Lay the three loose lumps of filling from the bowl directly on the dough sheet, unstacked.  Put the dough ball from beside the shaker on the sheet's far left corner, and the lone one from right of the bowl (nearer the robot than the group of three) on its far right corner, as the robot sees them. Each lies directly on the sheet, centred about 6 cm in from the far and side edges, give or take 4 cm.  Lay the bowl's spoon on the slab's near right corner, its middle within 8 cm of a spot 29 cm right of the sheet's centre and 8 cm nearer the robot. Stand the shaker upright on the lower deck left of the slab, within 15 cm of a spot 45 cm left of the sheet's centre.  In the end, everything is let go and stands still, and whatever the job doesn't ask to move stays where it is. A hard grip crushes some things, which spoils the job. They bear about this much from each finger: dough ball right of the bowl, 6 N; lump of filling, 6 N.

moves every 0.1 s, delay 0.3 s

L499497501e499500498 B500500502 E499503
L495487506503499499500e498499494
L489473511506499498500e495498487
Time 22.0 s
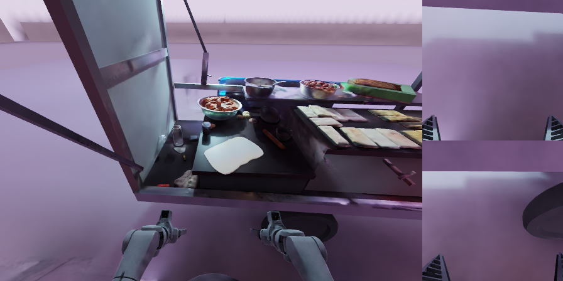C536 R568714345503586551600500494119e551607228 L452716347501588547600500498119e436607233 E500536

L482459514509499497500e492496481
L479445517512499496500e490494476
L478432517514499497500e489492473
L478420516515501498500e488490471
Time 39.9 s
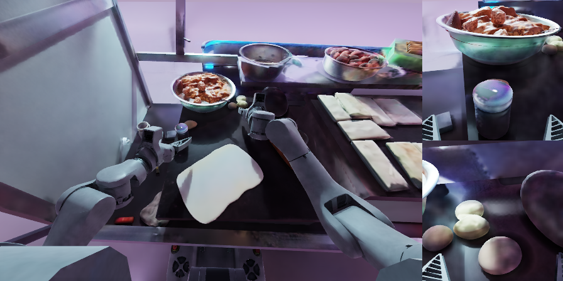C551 R553633412514552584598502482119e570600264 L463627361520547586597500477119e412588210 E500550

hold
hold
hold
hold
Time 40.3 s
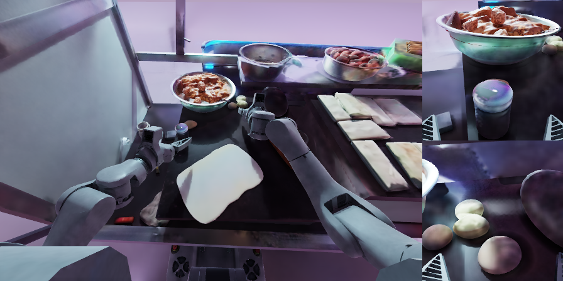C551 R553633412514552584598502482119e570600264 L463627361520547586597500477119e412588211 E500550

R501503505500500500465 L501503504499500500463
R503506510500500500465 L502506508499500500463
R503505514501500500483 L502508510499500501482
R504504515501500499505e489499505 L501508510500500501505
R505504515e488499505 L500508510
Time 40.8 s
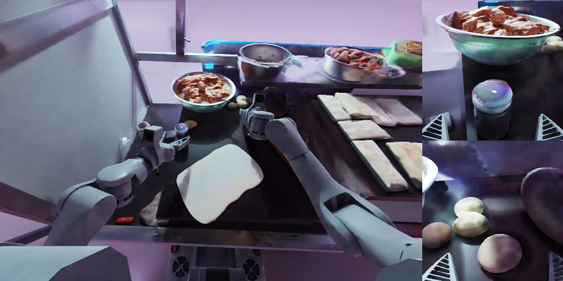C551 R553635413514553583598502483079e570600265 L464628363520547586597500477077e412588212 E500550

R503506513 L500507511
R503503509 L500504508
R504501509 L500503509
R503502510 L501505512
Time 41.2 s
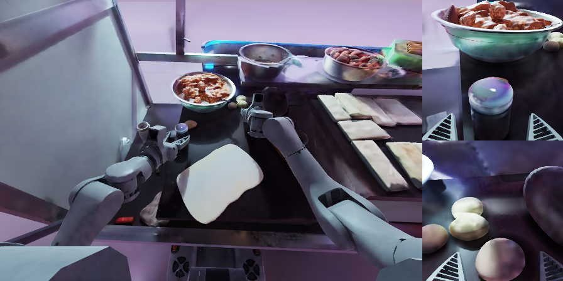C551 R554638418514553584599501483083e567599268 L464631365520548586597500477081e412590216 E500550

R503503511 L501506514
R502503511 L501506515
R502504511e492498505 L502506515
R501502508e492499503 L501503510
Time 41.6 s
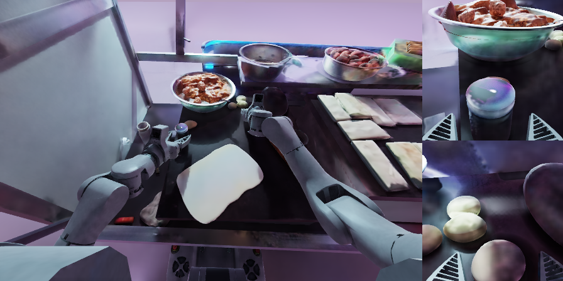C551 R555641421514553583599501483083e566598270 L465634370520548586597501477081e413592220 E500550

R501501505 L501502509
R502500504 L501503510
R503499504 L501502510
R502500503 L500501508
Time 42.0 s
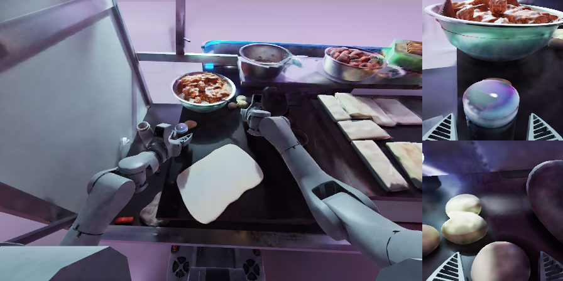C551 R555643424514553583599501483083e565597271 L466637373520548586597501477081e414593224 E500550

R502500502501501500489 L500500505500500500467
R502499501501500500489 L500500502500500500467
R501499501501500500487 L500500501500500500483
R502499501500500500494 L500500500500500500486
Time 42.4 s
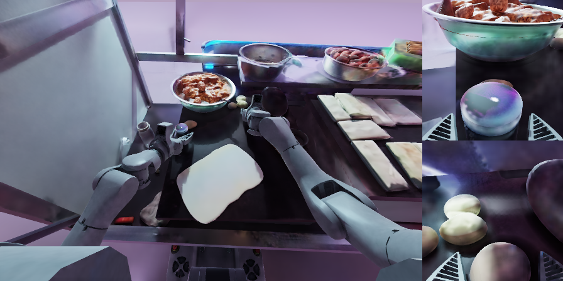C551 R555643424514553584598501483079e565597272 L467637376520547586597501477065e414594226 E500550

R501499501500500500490 L500500500500500500486
R501500500500500500494 L500501500500500500486
R501500500500500500489
R501499500500500500493
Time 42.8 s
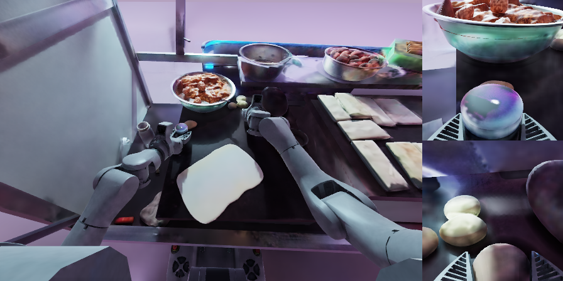C551 R555643425514553584598501483063e565597272 L467637377520547586597501477063e414594226 E500550

hold
R501500500
R501499500 L498495500
R501498500 L497490500
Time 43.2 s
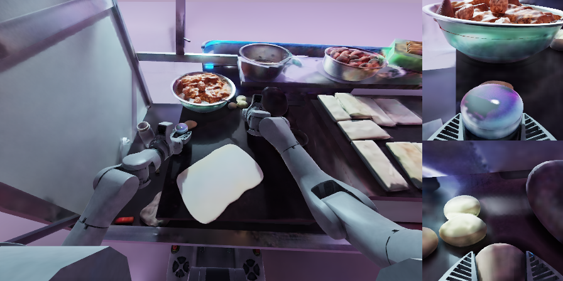C551 R556643425514553584599501483053e565597272 L467637377520547586597501477063e414594226 E500550

R500497500 L496487500
R500497500 L494489501
R501497500 L492491501
R501497501 L492492501
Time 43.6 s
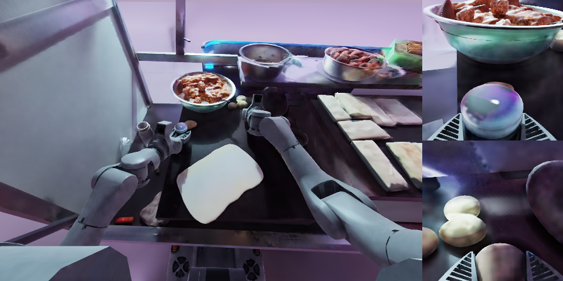C551 R555643425514553584599501483053e565597272 L466635376520548586597501477063e414594226 E500550

R500497500 L493493500
R500498500 L495495500
R500496500 L496496500
R500495499 L496497499
